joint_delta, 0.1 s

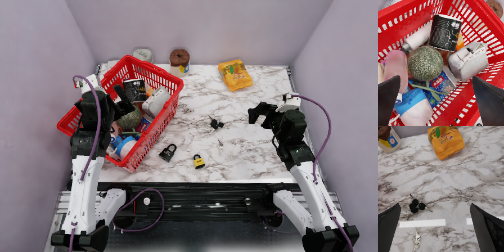R joints 8 46 42 -12 4 15, 307 -258 247, 96 8 -28, 1 -97 -22, 104. L joints -3 52 68 -42 -11 -24, 282 309 321, 90 14 -42, 28 -92 28, 104. Camera -151 56 973, 47 -2 -88, 0 -100 2

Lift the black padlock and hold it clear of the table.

R580526478540531484500
